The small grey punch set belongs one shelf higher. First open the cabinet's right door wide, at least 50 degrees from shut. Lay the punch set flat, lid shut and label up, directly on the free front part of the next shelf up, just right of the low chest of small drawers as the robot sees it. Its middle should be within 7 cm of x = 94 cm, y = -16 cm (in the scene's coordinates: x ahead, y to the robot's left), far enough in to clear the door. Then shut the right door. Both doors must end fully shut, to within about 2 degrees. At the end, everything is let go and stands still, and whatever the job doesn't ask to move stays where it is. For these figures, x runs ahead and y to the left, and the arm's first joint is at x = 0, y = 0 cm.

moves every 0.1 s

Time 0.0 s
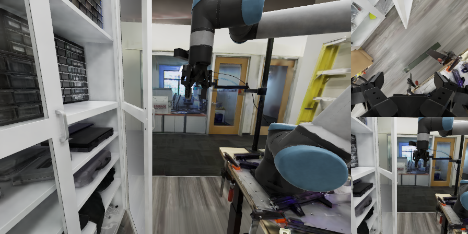C512 R517509366498600501569501572085

R495500500501500501500
R491500501503501503500
R479500502507502506500
R470501503510502509500
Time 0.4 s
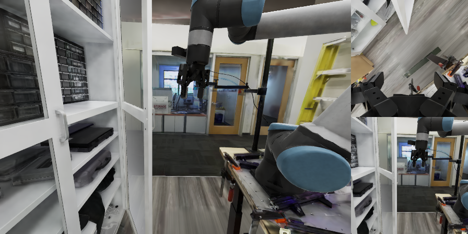C512 R511509367492599506570501571085

R455501503514503513500
R447502504517504515500
R439502504520505517500
R437502504521505518500
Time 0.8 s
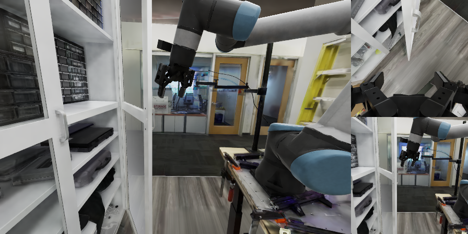C512 R491508368473592529574500567085

R436502504522506518500
R437502504522506518500
R438502504522506517500
R440501504521505516500
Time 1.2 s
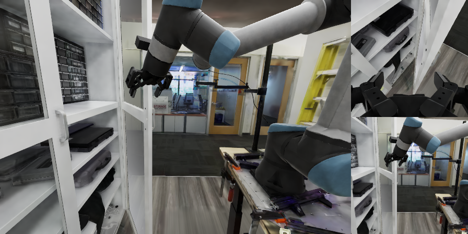C512 R467508370457572555579500562085

R449501505518505513500
R458501506515504511500
R471501514511503508500
R478502521509501506500
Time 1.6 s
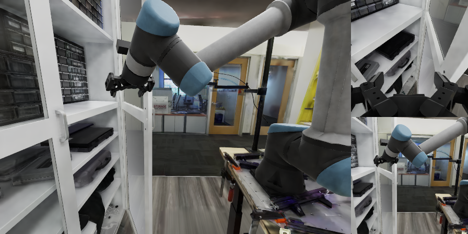C512 R453508374451554569582501558085

R487501529507501504500
R491501532506500503500
R499502526503500501500
R503503517
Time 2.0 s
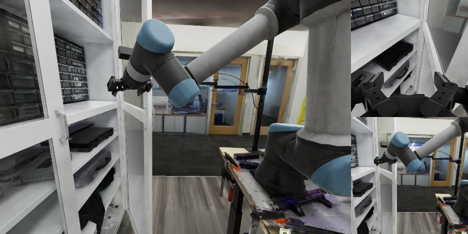C512 R450507384449547572582500558085

R507503509
R508502508
R511502507501499500500
R512501507
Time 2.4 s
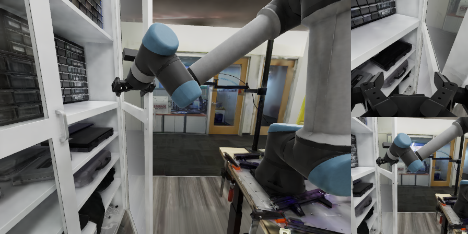C512 R452508387448547572581500558085

R517501509500498500500
R520501511
R526501515500497500500
R529501517500496500500
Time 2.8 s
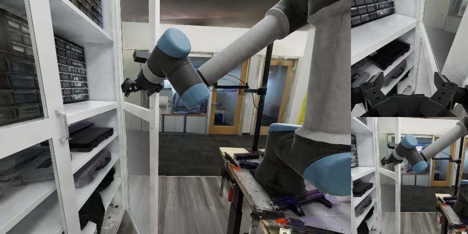C512 R460508391446547570579500561085

R535501521500495499500
R538501524500495499500
R539500526501495500500
R537500526500495500500
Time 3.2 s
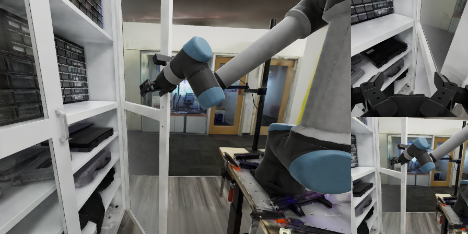C512 R472508399441547566575500566085

R534501526500495500500
R532501526500495499500
R530501525500495500500
R528501524500496500500
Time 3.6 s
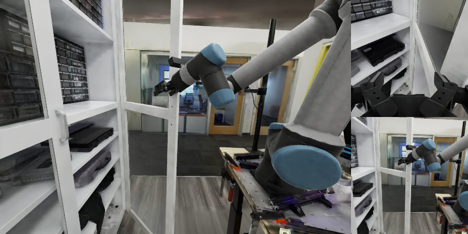C512 R484507409437547562571500571085

R526502523500496500500
R524502522500496499500
R522502521500496499500
R520502520500497500500
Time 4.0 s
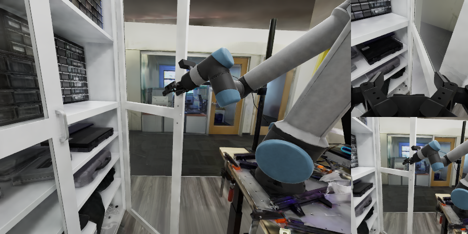C512 R492507417434547559567500574085

R518502518500497500500
R516502517
R515502515500497499500
R514503515
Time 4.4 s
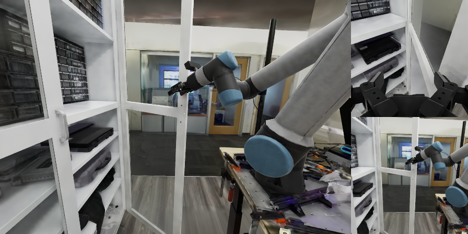C512 R497507424432546557564500576085

R512502512499497500500
R510502511
R509502509
R508503508500499499500
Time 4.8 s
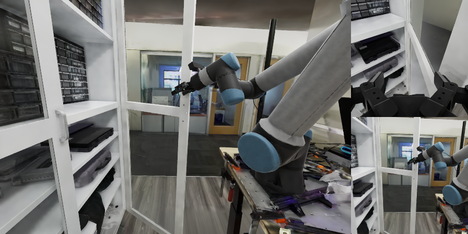C512 R501507428431547555563501578085

R505503505
R502503501
R501503499
R501503499
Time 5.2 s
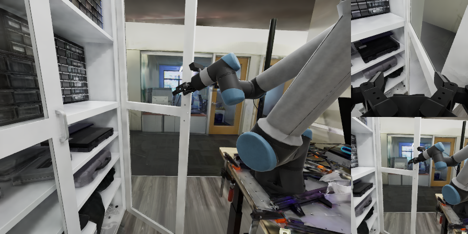C512 R501507429431547555562500578085

R501503499
R500503499
hold
hold
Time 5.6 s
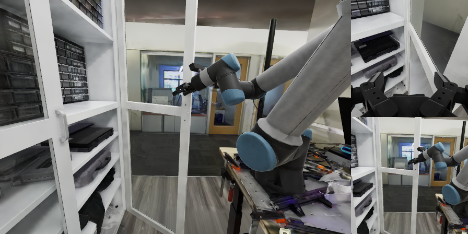C512 R501508429431547555562500578085

hold
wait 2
R497503497498500501500
R493506494497500502500
R482514487493499504500
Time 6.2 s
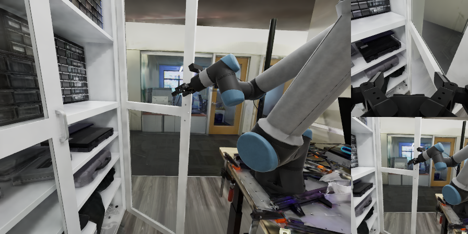C512 R500509427430547554562503578085

R474521482490499505500
R462531472484498508500
R455537467482498509500
R448542461479497511500
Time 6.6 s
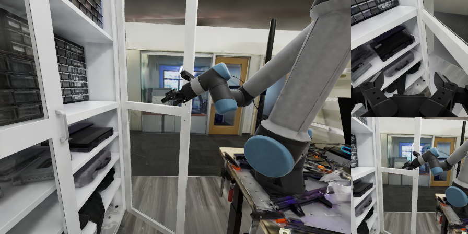C512 R486521417424550542559525577085

R446544460478498511500
R443544461477498511500
R442543463477499511500
R440543468476500510500
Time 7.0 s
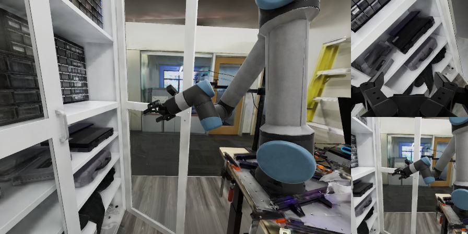C512 R468535404417549528553550569085

R438543470475501509500
R435543475475501507500
R433542478475502506500
R432541483474503504500
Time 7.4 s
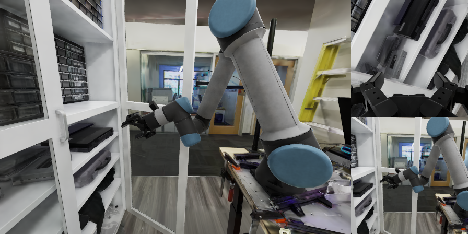C512 R442553394413547513548576544085

R431541485473504503500
R434539487474504503500
R436538488475503503500
R447531490480503502500
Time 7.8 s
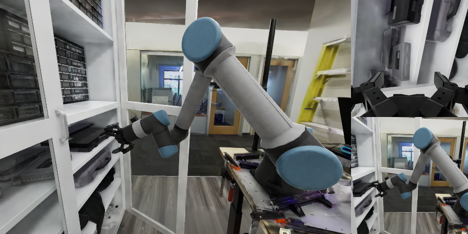C512 R418567389412547502546587515085

R455526491483502501500
R471517493489502501500
R480513496492501501500
R492506498497500500500
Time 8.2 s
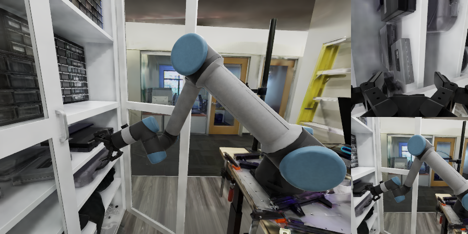C512 R408573387411546497545589502085

R496503499
hold
hold
hold
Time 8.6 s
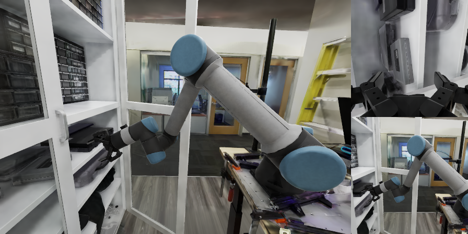C512 R407573387411546497546589502085

R494500498500500500460
R488500497500500499460
R473501493500500497460
R463501491500500495460
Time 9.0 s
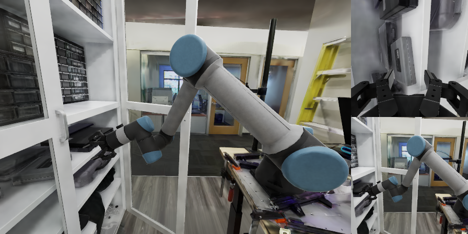C512 R401573386412548497548588502048

R453501488500500494460
R451501488500500494460
R450504488500500494472
R451506490500500495487
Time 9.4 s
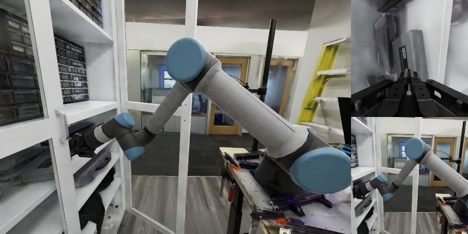C512 R383573381416554497554584502002

R455510493500500497500
R457512496
R460514498
R462514498
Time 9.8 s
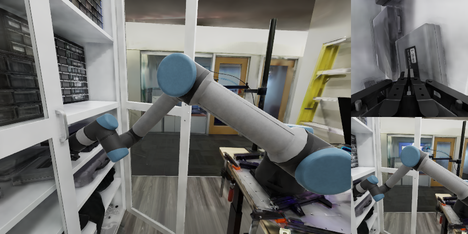C512 R369576380417555497555583502001

R474512499
R484510499
R495507500
R497507500
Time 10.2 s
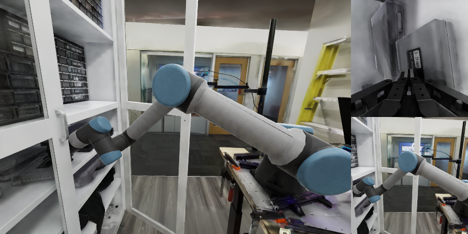C512 R362580379417555497555583502001

R500506500
R500507500
R500506500
R500507500
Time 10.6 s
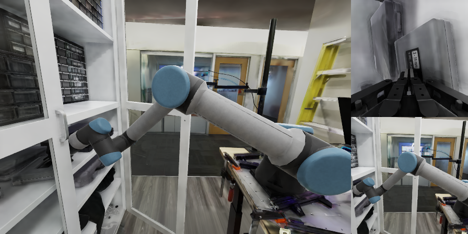C512 R361581379417555497555584502001

R501507500
R502506500
R502507500
R502507500
R501506500
R501506500
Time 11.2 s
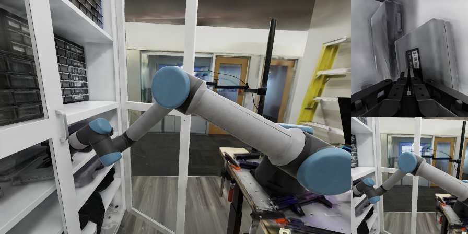C512 R361581379416555497555584502001

R502507500
R502507500
R502506500
R502507500
R502507500
R504506502
R506506504
R507506506
R508506508
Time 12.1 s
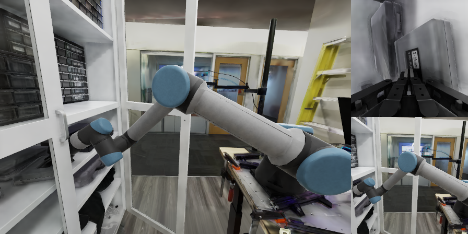C512 R363581380416555496554584502001

R509506510
R509506511
R509506511
R509506512
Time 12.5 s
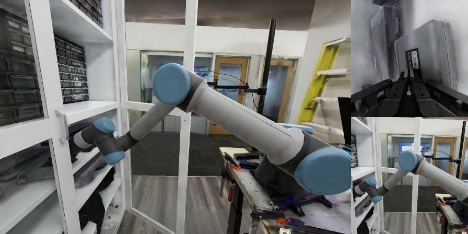C512 R364581382416554496554584502001

R510506512
R509506512
R509506512
R509506512
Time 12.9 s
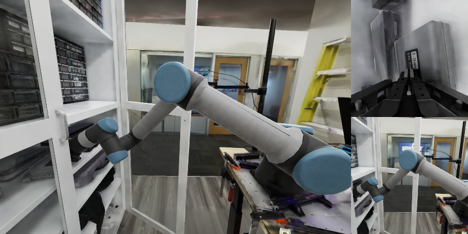C512 R367581384416554496554584502001

R510506512
R510506512
R510505512
R510505512
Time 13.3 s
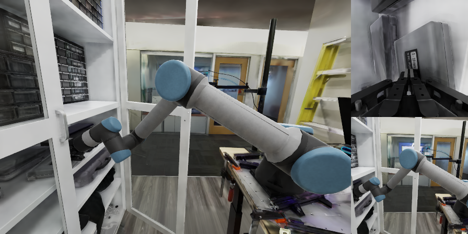C512 R370581387416555496554584502001

R510506511
R510505511
R510505511
R511505511
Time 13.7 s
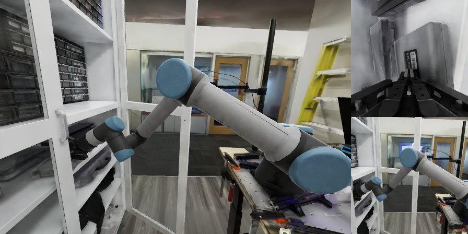C512 R372581389416555496555584502001

R511505510
R511505510
R510505510
R510505510
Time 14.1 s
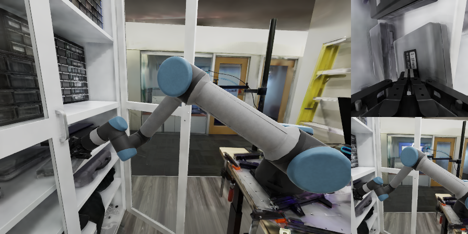C512 R375581391416555496555584502001

R511505510
R511505510
R511505509
R511505509
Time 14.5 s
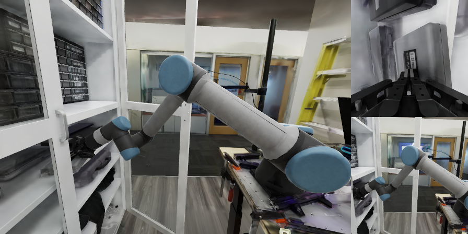C512 R378581393416555496555584502001

R512505508
R512505508
R512505507
R512505507
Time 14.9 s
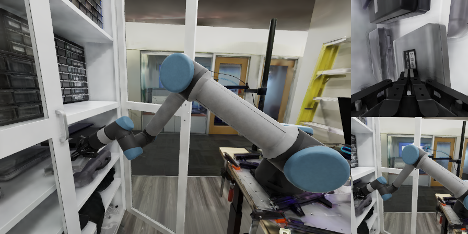C512 R381581394416555496554584502001

R511504507
R511504507
R508498505
R506491504
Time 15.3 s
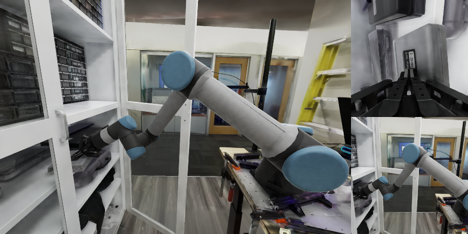C512 R384580395417555496555583502001

R509490503500501502499
R514493503500501505499
R525496502500502512514
R533496501500502517506
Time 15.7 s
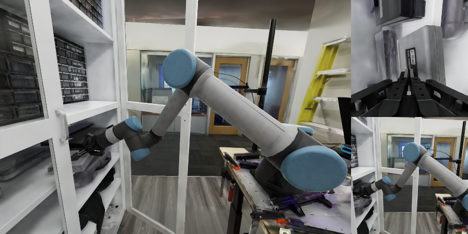C512 R390577395412547497547588502008

R539497501500502520511
R539499501500502520500
R530505501500502518527
R521512501499502516522
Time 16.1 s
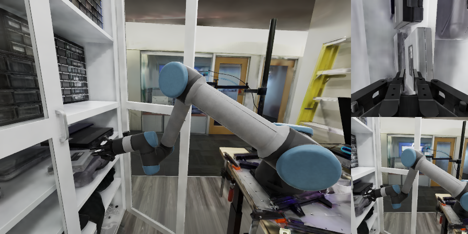C512 R402577395403523500523597501020

R510522501499502516540
R505528502499502518528
R498526502500502515520
R495520502500501511510
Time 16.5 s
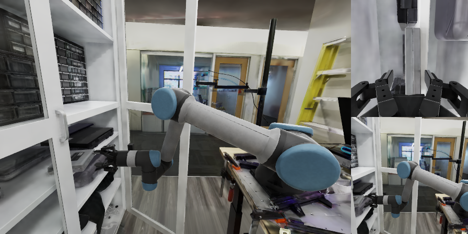C512 R404586395400503501503600500054

R485510501500501505500
R478505500
R471501499
R471501499
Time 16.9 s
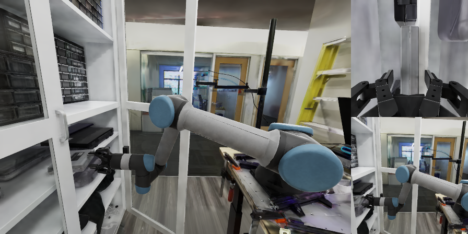C512 R395587395400500502500600500054

R476501500
R482502500
R491502500500500500460
R496502499500500500460
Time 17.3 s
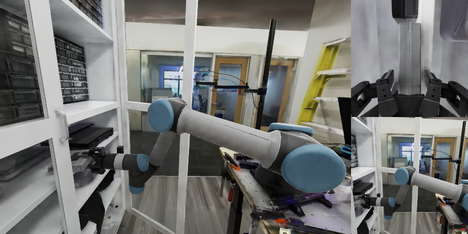C512 R389587395400500502500600500045

R500501500500500500460
R500501500500500499463
R500501500500500500469
R500501500500500500469
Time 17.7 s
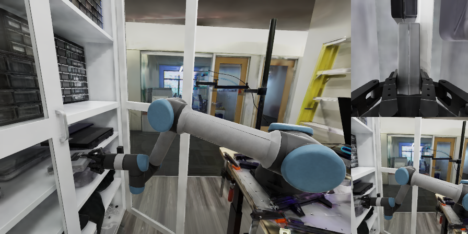C512 R389588395400500502500600500032

R500500500500500500469
hold
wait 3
R500498500
R501495500
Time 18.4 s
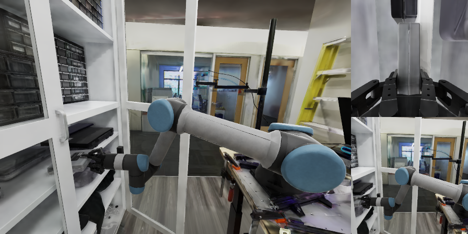C512 R389588395400500502500600500032

R502488500
R503482501
R503481501
R502484502
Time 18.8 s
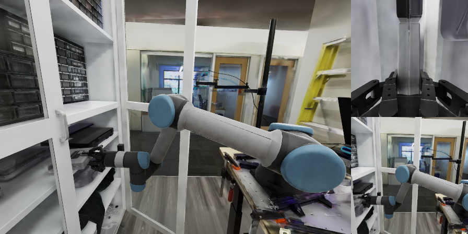C512 R391585394400501502501600499032

R500488502
R499490502
R499491502
R500491502
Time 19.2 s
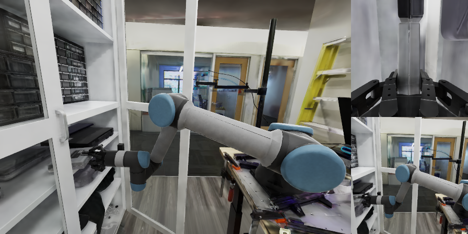C512 R391584394400502502502600499032

R500491502
R500494501
R499496501
R500497501
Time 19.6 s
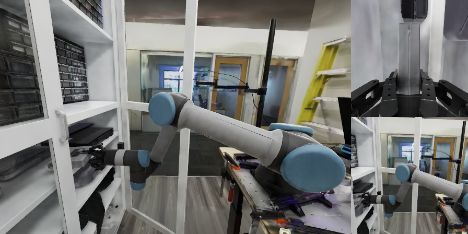C512 R391582395400501502501600500032

R500498501
hold
hold
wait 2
R505498500
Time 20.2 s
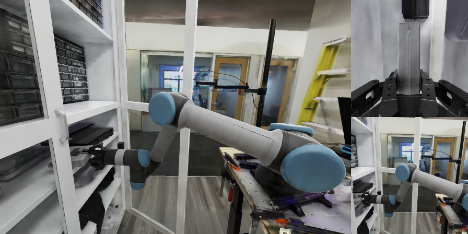C512 R391582395400500502500600500032

R510496500500502500490
R523490500500505500490
R532486500500508500490
R548479499500511500490
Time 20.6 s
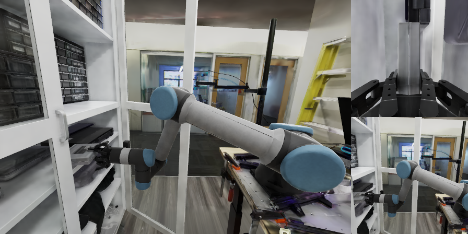C512 R398579395400500507500600500032

R556474498500512500490
R555465499500512500490
R548460501500510500490
R535450504500508500490
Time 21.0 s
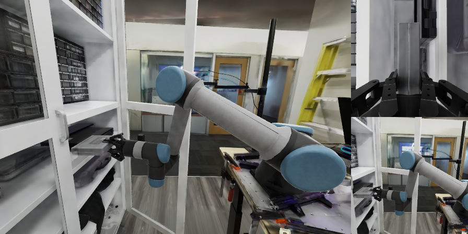C512 R417567396402500522500600500032

R527444505500506500490
R513435508500503500490
R506431510
R501430511
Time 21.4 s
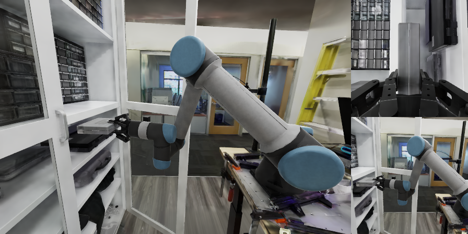C512 R423541399404500527500600500032

R501432511
R496444510
R492455510
R481473510
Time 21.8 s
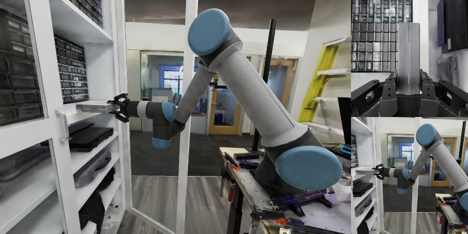C512 R421521403404500527500600500032

R473482511
R459495512
R451504512
R452510511
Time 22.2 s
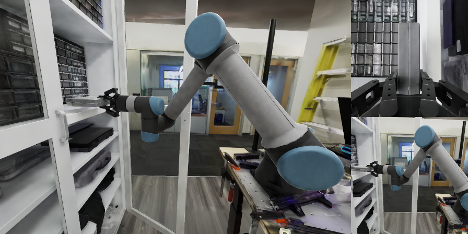C512 R409518407404500527500600500032

R458511509
R473511505
R482512502
R491514499
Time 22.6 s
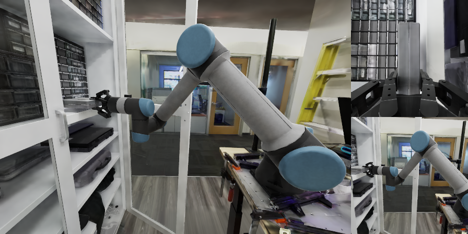C512 R398520410404500527500600500032

R492515498
R494514498
R494513498
R496509498
